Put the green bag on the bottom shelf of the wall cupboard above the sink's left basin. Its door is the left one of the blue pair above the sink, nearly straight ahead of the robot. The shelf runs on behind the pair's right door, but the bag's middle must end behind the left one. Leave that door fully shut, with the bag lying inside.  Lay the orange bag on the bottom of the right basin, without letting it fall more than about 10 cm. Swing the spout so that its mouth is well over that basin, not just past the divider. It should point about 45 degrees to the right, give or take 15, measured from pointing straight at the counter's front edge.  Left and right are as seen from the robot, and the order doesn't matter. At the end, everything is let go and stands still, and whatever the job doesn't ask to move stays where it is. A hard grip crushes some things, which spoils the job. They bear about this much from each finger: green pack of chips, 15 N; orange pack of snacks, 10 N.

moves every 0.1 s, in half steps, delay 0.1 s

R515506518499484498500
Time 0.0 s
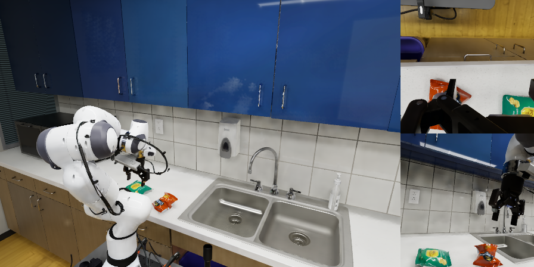C517 R418656539485599508412483544087e413555420

R528512537501470496500
R544516557500458494500
R553516570499452492500
R557518577499448492500
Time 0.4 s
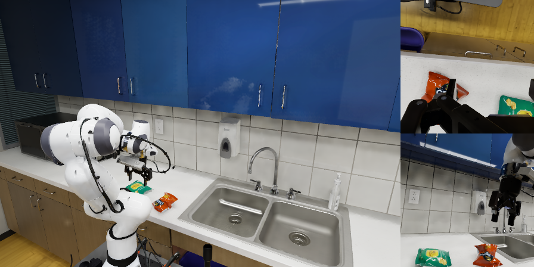C517 R420657542486599507406485531087e414553424

R558520579497446492500
R559520581497446492500
R559518581499446492500
R557518582499446492500
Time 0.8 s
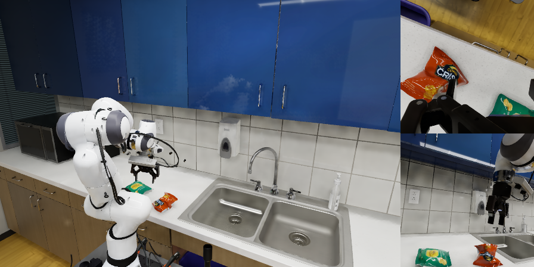C517 R428660551488599504401488506087e418549438

R556518580499446492500
R556518580498446490500
R559518581500446489500
R559518581501446491500
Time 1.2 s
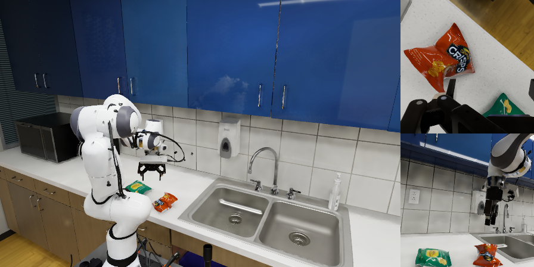C517 R435663560491600501402492480087e422548451

R559516581501446491500
R557516575501448491500
R552514568501454491500
R545510560499460492500
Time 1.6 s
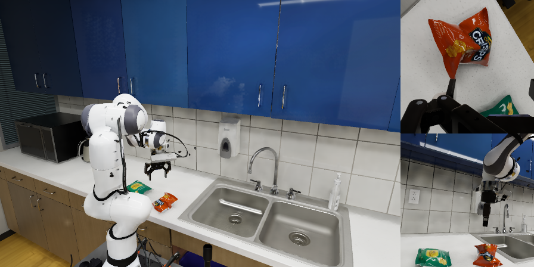C517 R442666569495600500410495456087e425549462

R533506545500472494500
R529502540500478494500
R527500535501480496500
R528498530501480496500
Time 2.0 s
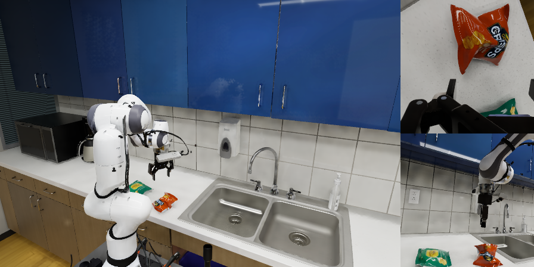C517 R445668575497600499417497444087e427550469

R527498528501482496500
R527500527501484496500
R527500527501484496500
R527500527501484496500
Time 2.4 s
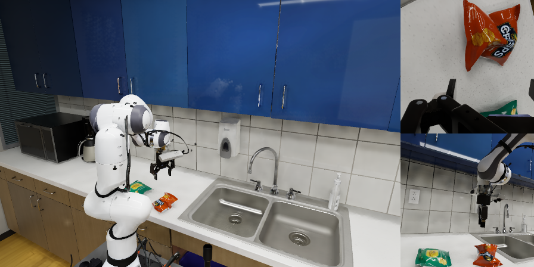C517 R447668578498600499422498438087e428551472

R525498523501488496500
R521496518501492496500
R518496515501494496500
R517494511501496496500
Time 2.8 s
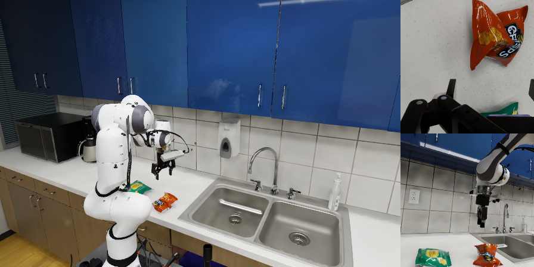C517 R448669579498600499424498435087e428551474

R516494509
R514494510
R513494508
R508498505
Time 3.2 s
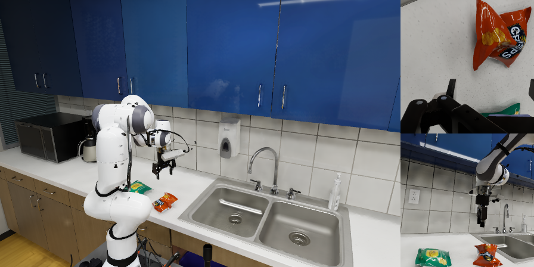C517 R449668580500600499425499434087e428551474

R505500502
hold
hold
hold
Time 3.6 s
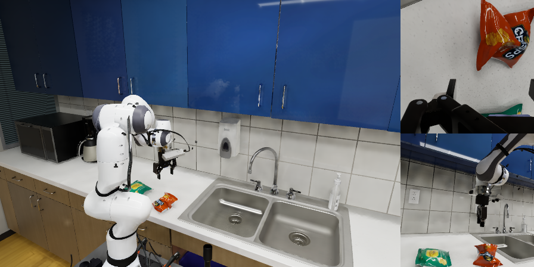C517 R450668581500600499426500433087e428551475

hold
hold
R500528500500500500482
R499558503500502500482
R499570504500502500485
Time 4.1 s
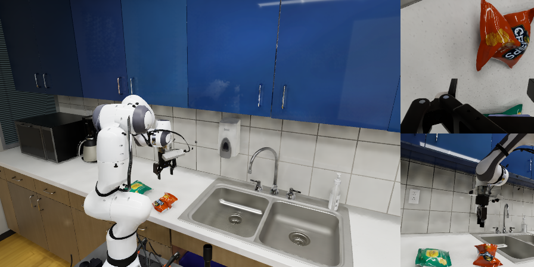C517 R450669581500600499426499433079e429552476

R500588506502504499479
R500588506502506499484
R499580504502506499488
R499570503502506499500
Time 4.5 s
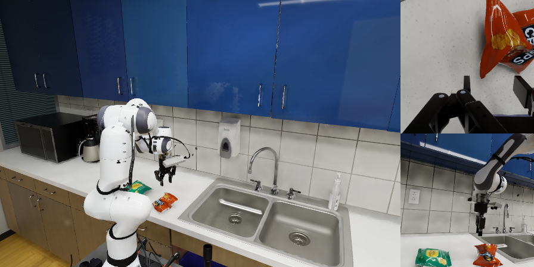C517 R450681582500600498425499433055e430554482

R498556501504506499500
R497544499504506499500
R497528497504506499500
R497522497
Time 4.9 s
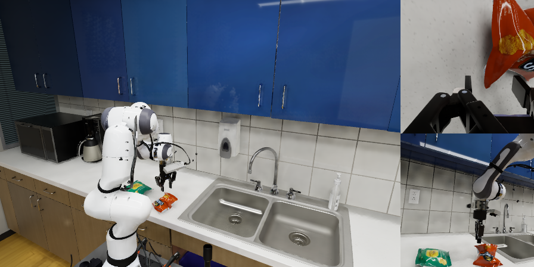C517 R451689583500600498425499434054e431556488

R497520497
R496520495
R496524495
R496524495
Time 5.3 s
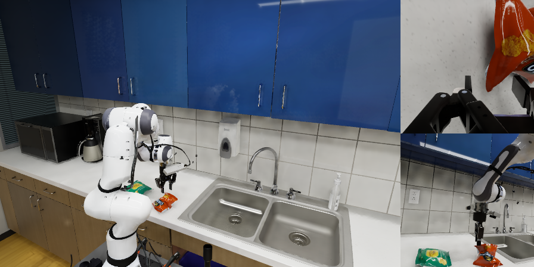C517 R451692583500600498425499434054e432557489

R496524495
R496518495
R496512495
R496506495
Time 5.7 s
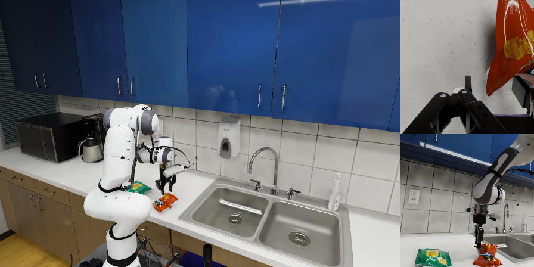C517 R451695583500600498425499434054e432558491

R496502495
R496502495
R496500495
R496496495
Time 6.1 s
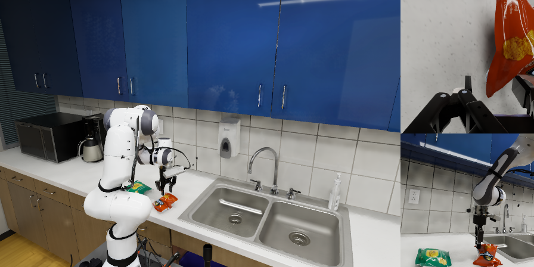C517 R451696582500600499424500435054e432558491

R497494497
R497494499
R497492499
R499494498
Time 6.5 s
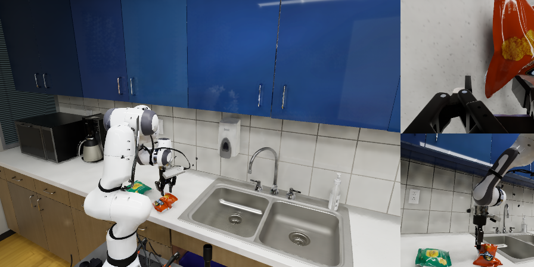C517 R450696582500600500424500436054e432558491

R499496496
R499498496
hold
hold
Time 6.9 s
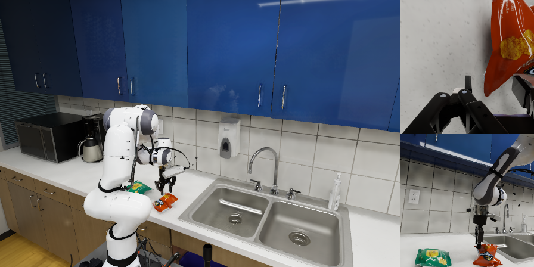C517 R450695582500600500424500435054e432558490

hold
hold
R501500502498500501476
R501500502498500501476
R501500502498500501480
